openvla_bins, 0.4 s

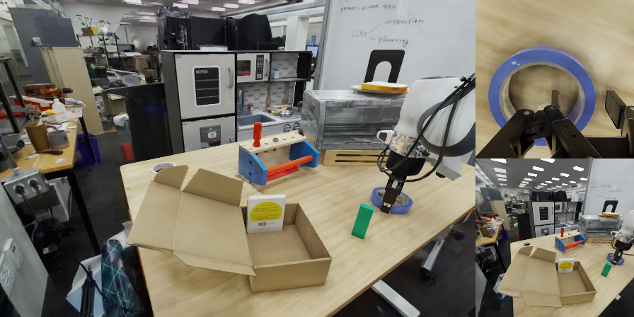R 426 131 652, -2 89 45, -65 33 -69, 48. Camera 422, 2 -89 -45

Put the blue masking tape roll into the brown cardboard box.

128 128 128 128 128 128 23
